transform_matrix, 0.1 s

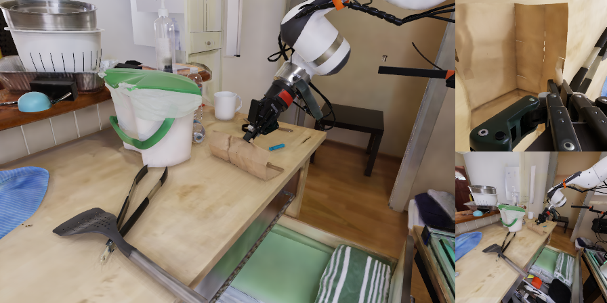R 584 -188 92, 42 56 -72, 38 61 70, 9. Camera 443 521 401, 24 -86 -44, -96 -29 3
matrix: -0.822 0.382 0.423 0.584 0.568 0.607 0.556 -0.188 -0.044 0.697 -0.715 0.092; gripper: 0.009

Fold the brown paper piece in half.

matrix: -0.826 0.323 0.462 0.574 0.560 0.568 0.603 -0.209 -0.068 0.757 -0.650 0.084; gripper: 0.000
